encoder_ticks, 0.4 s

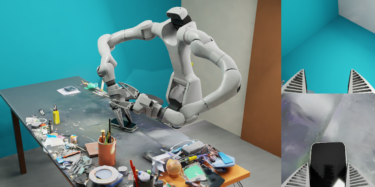R joints 0 -46 -94 -116 19 -36 56, 218 10 37, -17 37 -92, 91 42 1, 73. L joints 82 68 20 -100 -107 -1 -55, 357 156 301, 56 -77 31, -66 -18 73, 90. Base. Camera 1067 1443 830, -52 -78 -34, -83 55 0
2048,1521,977,725,2261,1638,2681,73,2980,2817,2281,906,826,2040,1418,90,0,0,2048

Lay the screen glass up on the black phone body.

2041,1531,975,731,2258,1635,2673,68,2980,2817,2281,906,826,2040,1418,91,0,0,2048
